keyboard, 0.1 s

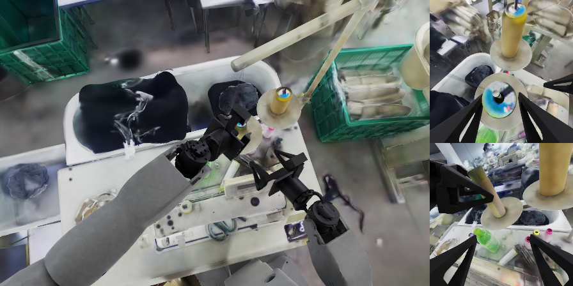R 145 704 138, -53 36 77, 84 31 44, 89. L 71 667 218, 57 63 53, 70 -3 -71, 58. Camera 1041, 0 97 26, 100 0 0

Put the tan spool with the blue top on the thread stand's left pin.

L> z4
